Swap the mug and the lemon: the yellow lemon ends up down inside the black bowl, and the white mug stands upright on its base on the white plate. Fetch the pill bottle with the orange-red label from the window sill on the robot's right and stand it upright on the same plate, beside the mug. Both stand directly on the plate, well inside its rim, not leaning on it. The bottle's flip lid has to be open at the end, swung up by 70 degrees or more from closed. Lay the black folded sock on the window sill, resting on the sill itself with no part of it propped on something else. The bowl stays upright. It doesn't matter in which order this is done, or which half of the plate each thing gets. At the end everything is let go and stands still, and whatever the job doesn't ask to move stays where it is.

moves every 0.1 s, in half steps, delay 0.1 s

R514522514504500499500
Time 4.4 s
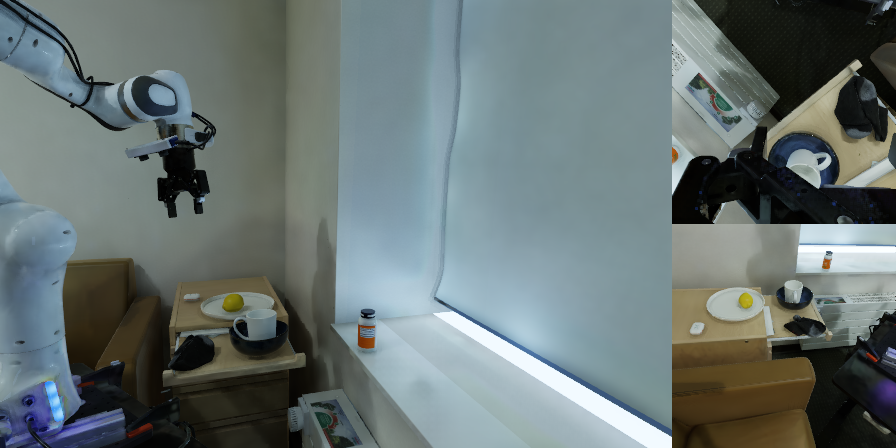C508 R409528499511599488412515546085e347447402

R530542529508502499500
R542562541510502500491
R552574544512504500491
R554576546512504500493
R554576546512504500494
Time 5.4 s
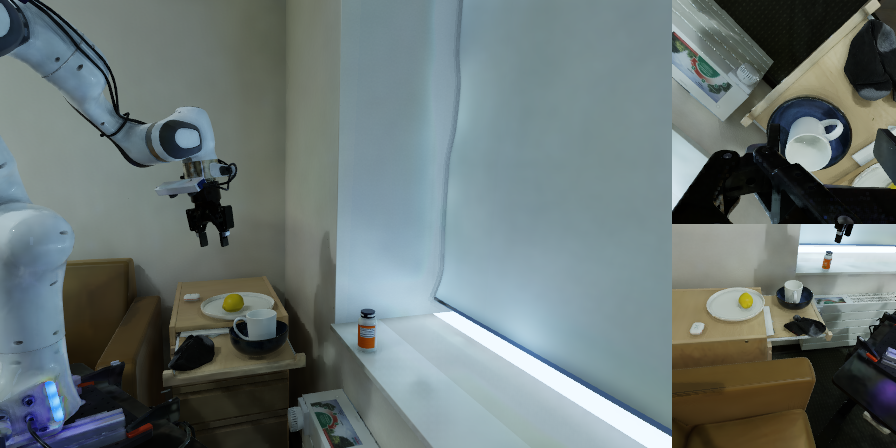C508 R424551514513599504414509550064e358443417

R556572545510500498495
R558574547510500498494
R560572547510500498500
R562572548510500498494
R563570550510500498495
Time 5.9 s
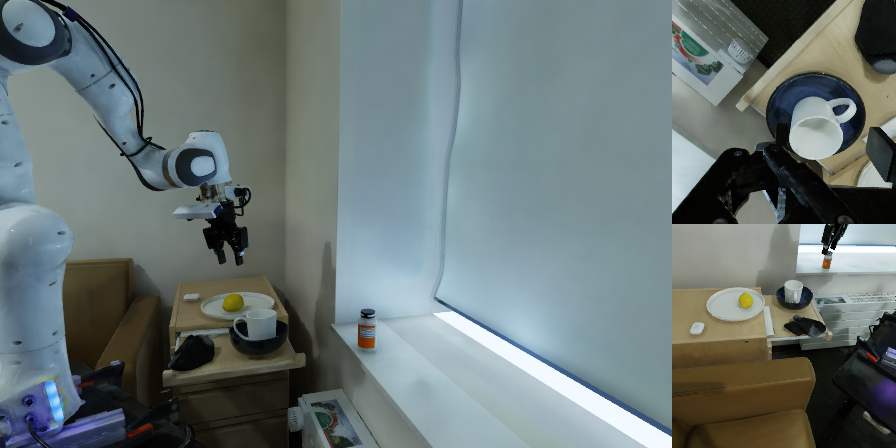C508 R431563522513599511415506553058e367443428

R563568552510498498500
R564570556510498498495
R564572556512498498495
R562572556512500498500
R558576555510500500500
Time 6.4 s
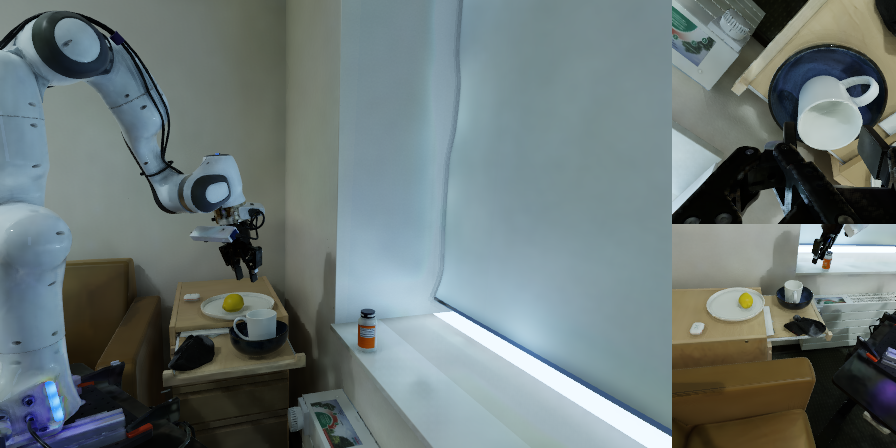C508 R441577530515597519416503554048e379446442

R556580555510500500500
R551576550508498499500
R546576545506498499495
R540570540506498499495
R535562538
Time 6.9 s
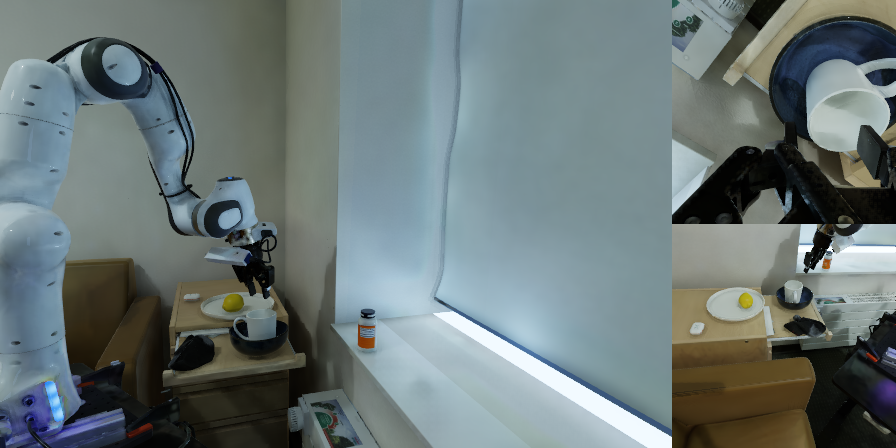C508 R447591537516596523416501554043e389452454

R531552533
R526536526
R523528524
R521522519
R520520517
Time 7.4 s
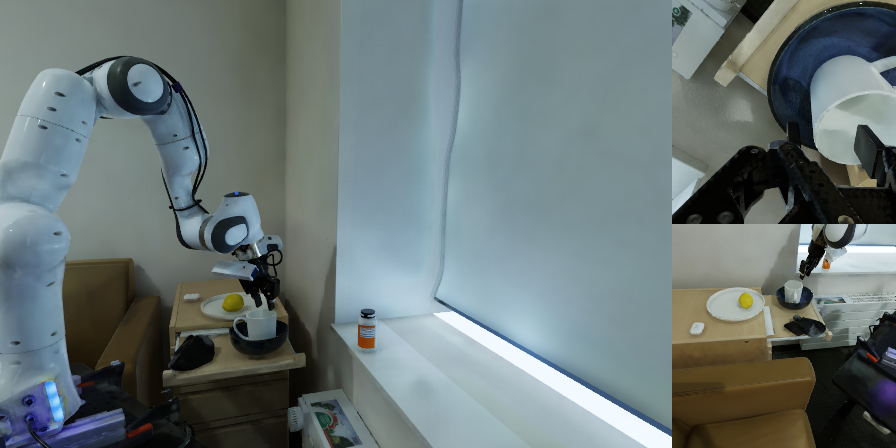C508 R450599540515596524416500554043e395458460

R518520515
R518520515
R518520513
R518520513
R516514513
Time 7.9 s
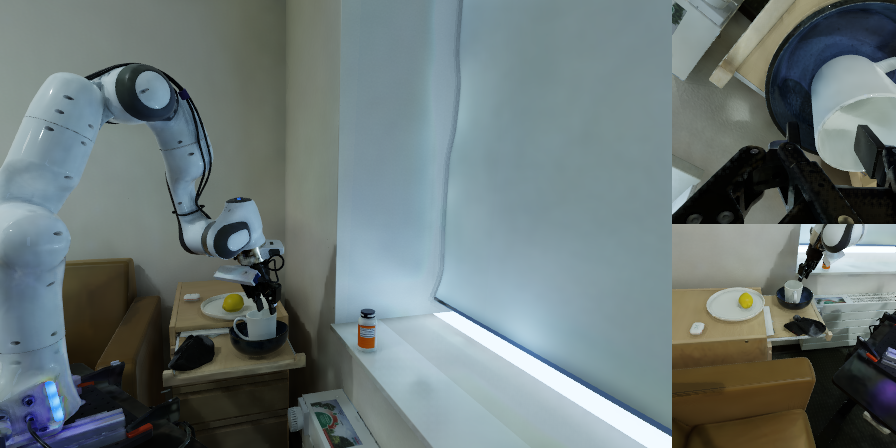C508 R450603541515596524416500554043e397460462

R517508511
R515502508
R515500508
R515498506
R513498506
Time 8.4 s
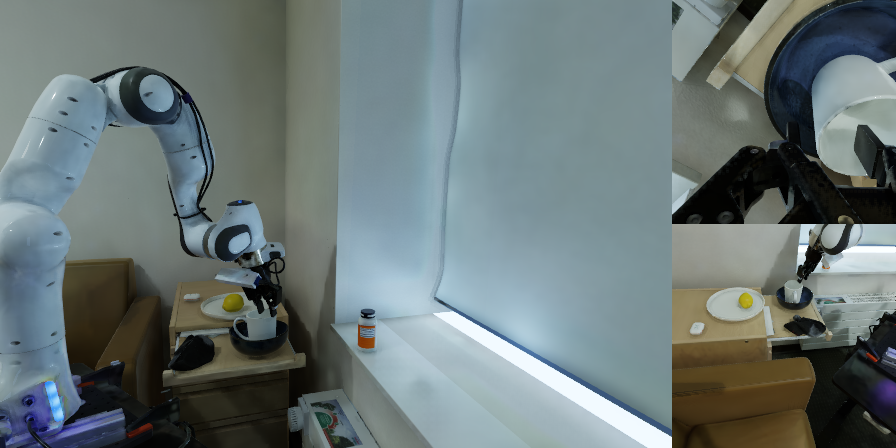C508 R451604542515596524416500554043e398461463

R511500506
R507500505
R501502504
hold
hold
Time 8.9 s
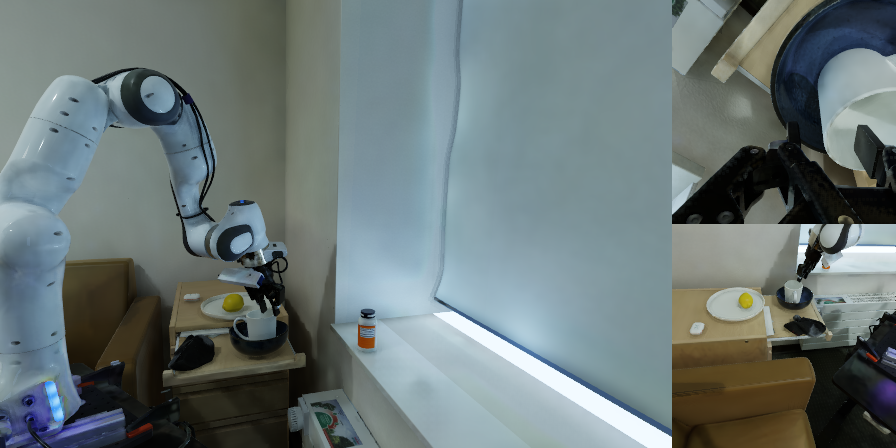C508 R453604542516596525416500553043e398462464

hold
hold
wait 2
R500516502
R499534506
R502548510
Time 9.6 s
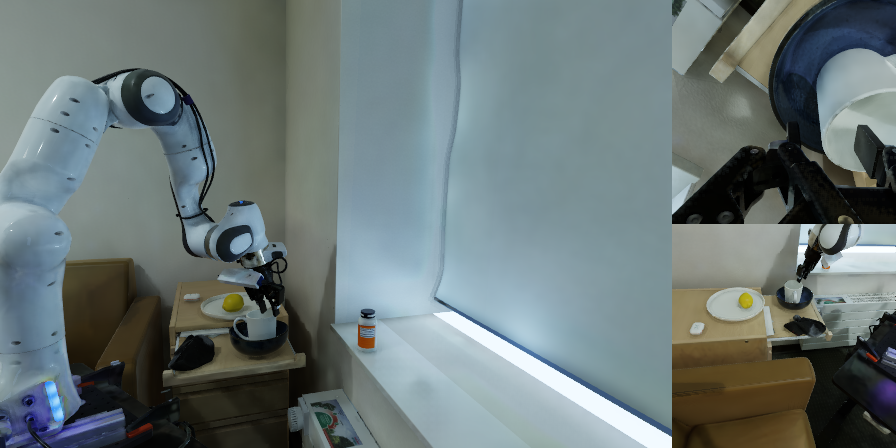C508 R452605543516596525415500553043e399463465

R504554515
R506548515
R508536513
R506522511
R505510507
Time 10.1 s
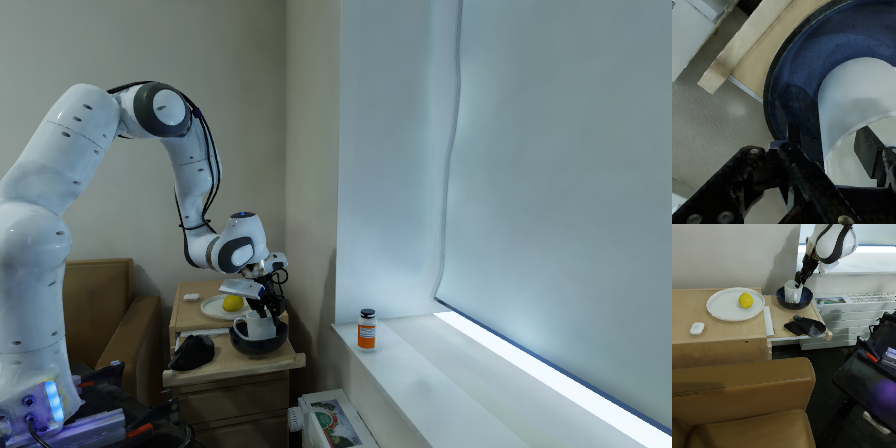C508 R453613544516596525415500553043e401467469

R503502505502502500460
R501500504500502500460
R500498502500502500461
R500500502500502500470
R498500502500502500479
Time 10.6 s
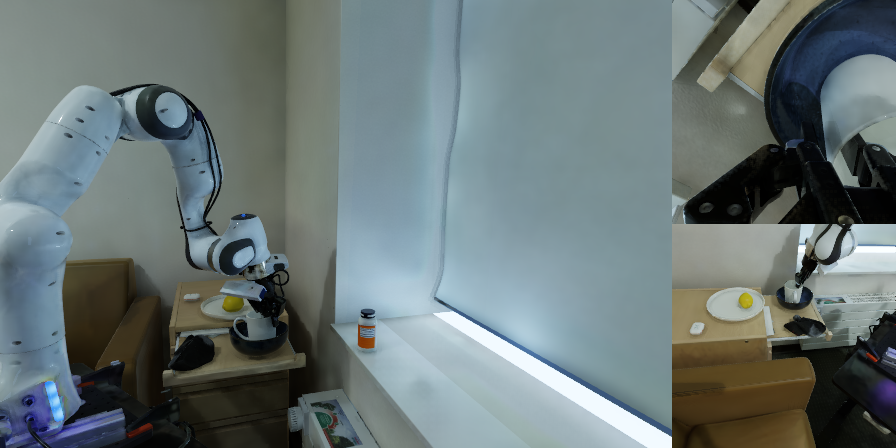C508 R453613545516596525415501553013e402468470

R498500500500502502487
R498500500500502502493
R498500500500502502493
R498500500500502502493
hold
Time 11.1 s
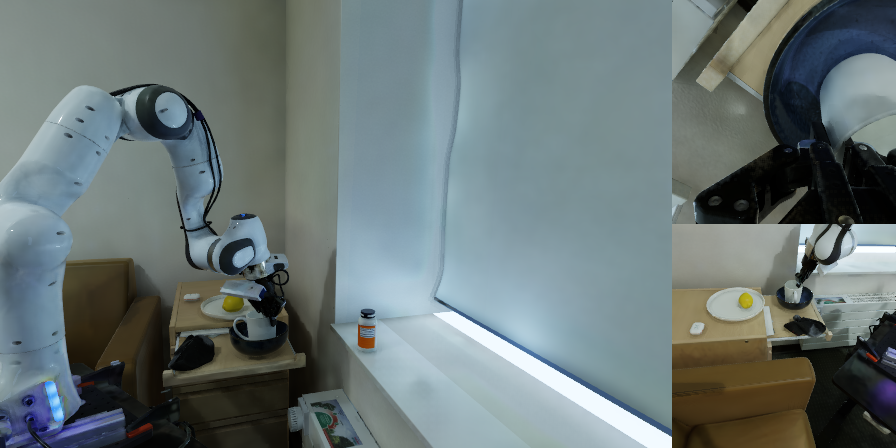C508 R453613545516596525416500554008e402468470

hold
hold
hold
R498472500
R498444500
R498408500
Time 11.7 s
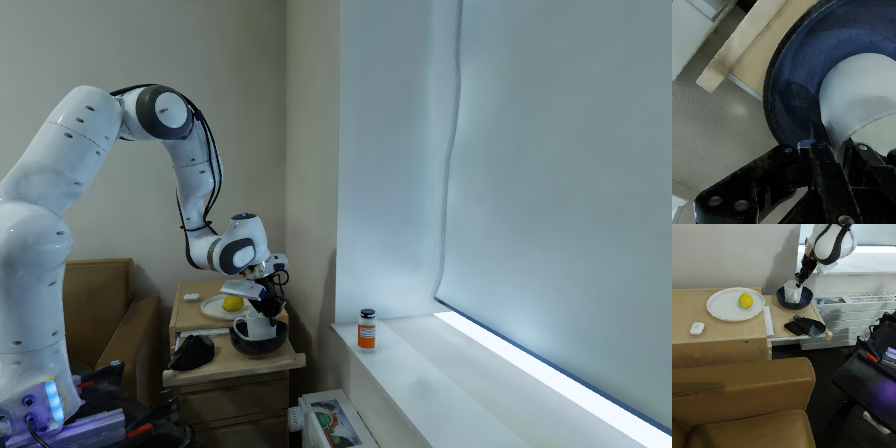C508 R453612545516596524416500554007e401466469

R499378496
R497370495
R495372491
R490408486
R487442482
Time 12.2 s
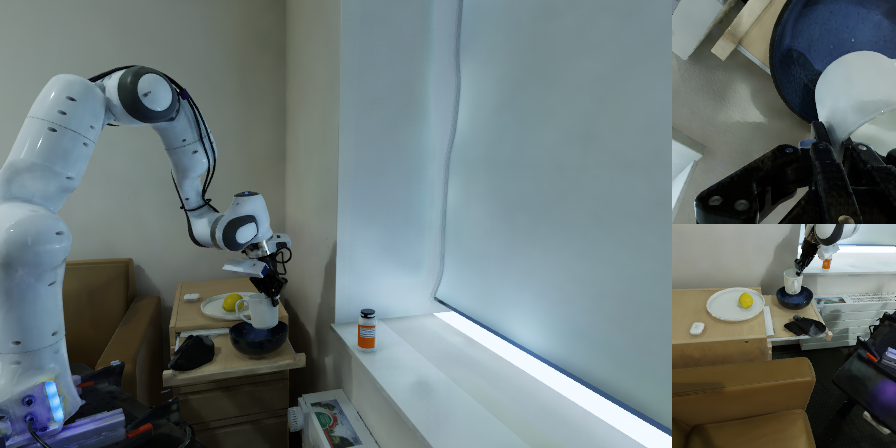C508 R455595547516596524416500554007e397460463

R485470482
R486482484
R490484488
R491482491
R493480493
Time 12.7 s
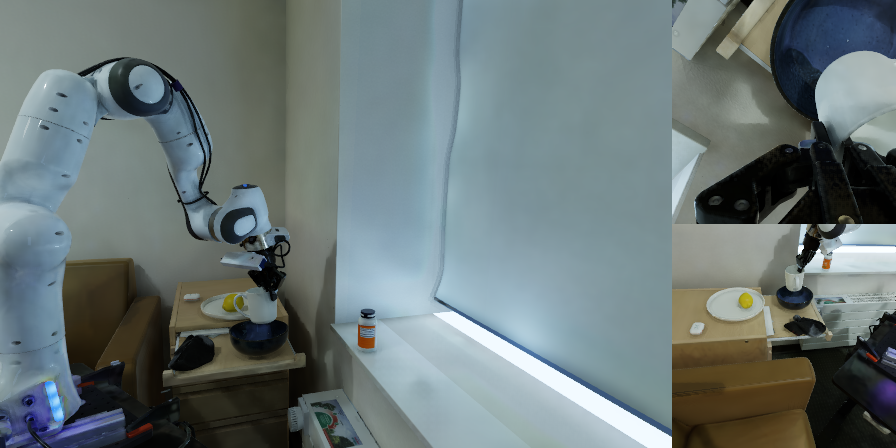C508 R454594546515596524416500554007e395457460

R495482493
R497488495
R498494498
hold
R502504502
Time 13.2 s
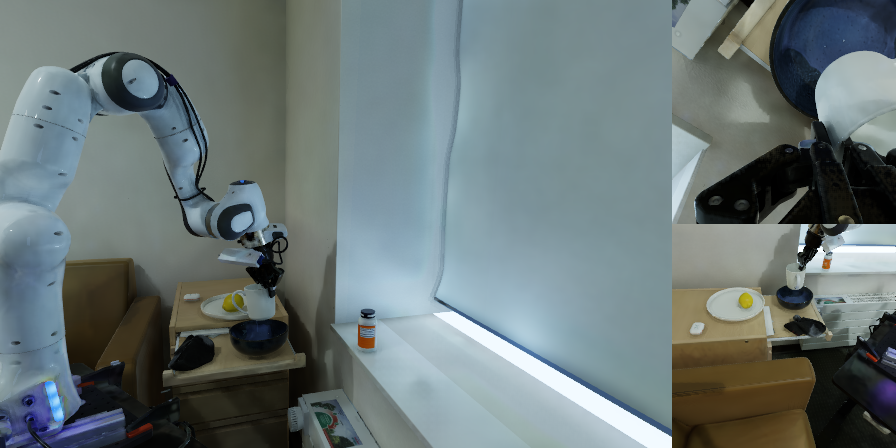C508 R453591544516596525416500554007e393456458

R504506503
R504504503
R503504505
R503504505
R503504505
R503504505
R503504505
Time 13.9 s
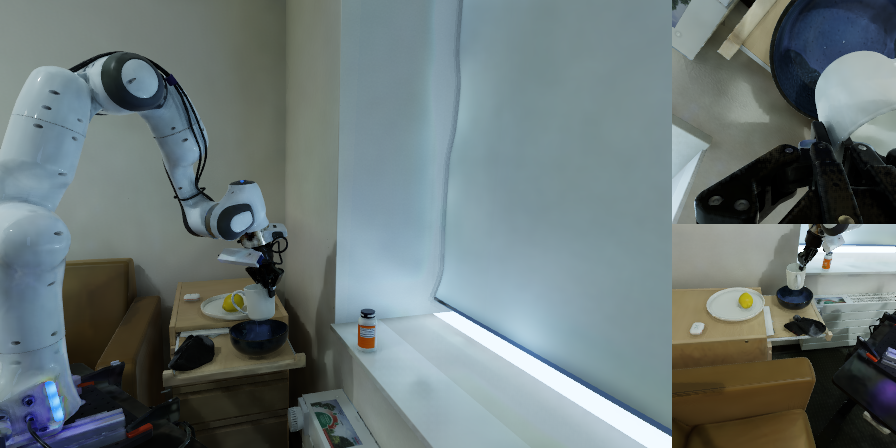C508 R453591544516596524416500554007e393456458

R503504505
R503504505
R503502505
R505500505
R503500505
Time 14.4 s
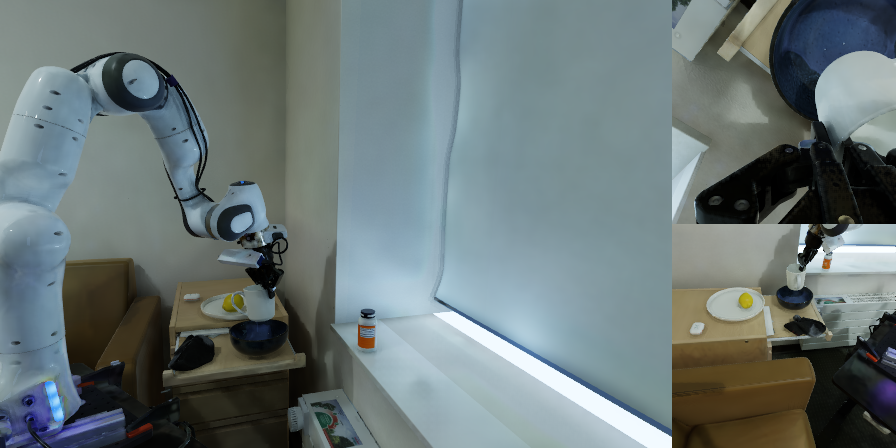C508 R453591544515596524416500554007e393456458

R503500505
hold
hold
hold
hold
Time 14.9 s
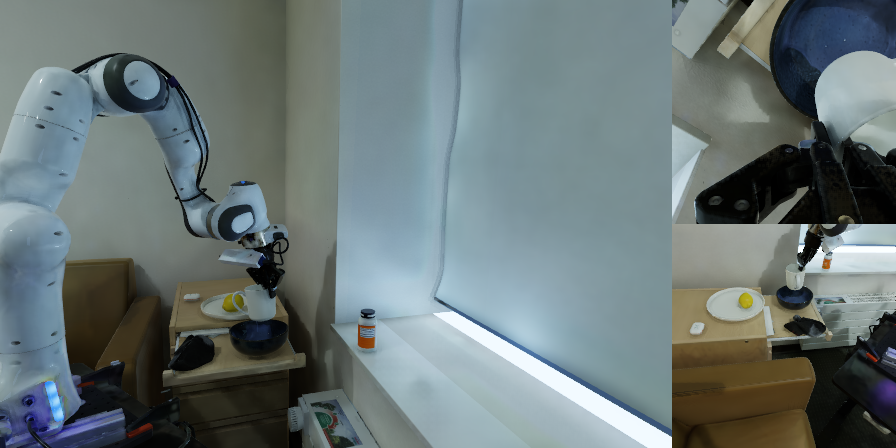C508 R453591545516596525416500554007e393456459

hold
R488492527502502500494
R478486553502504500494
R477486557
R469486570501508504494
R469488572499510504494
R470486578497512506494
R479490562497510504494
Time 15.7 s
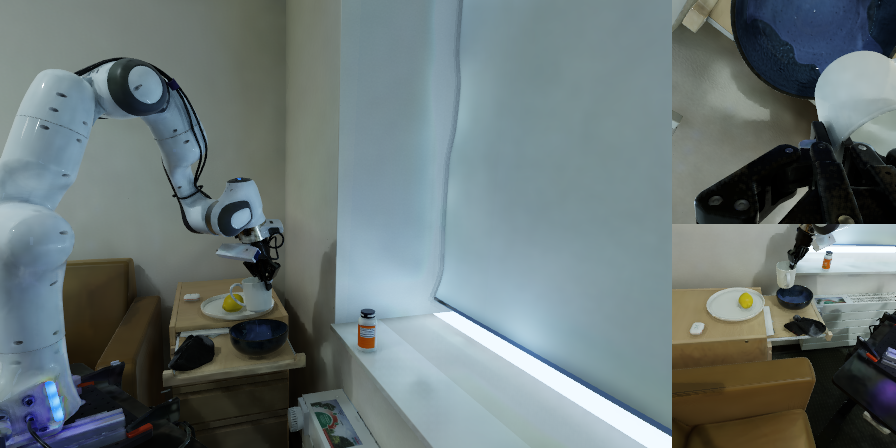C508 R447588559515595528417497555007e392458463

R480490564497510504494
R482492566495510503494
R479492576495512503494
R483494560496510501494
R482496566496510501494
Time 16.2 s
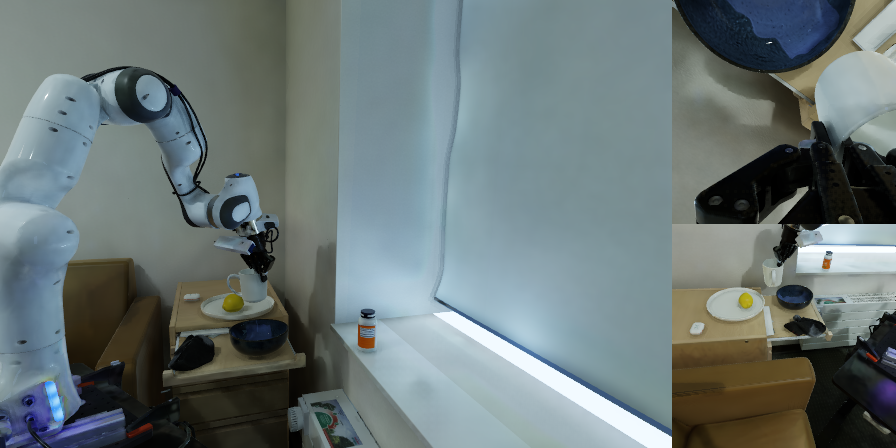C508 R442585572513595529419493558007e391461468

R482498568496510501494
R480498578496512501494
R487500563496510499494
R486502567496510499494
R486504569494510499494
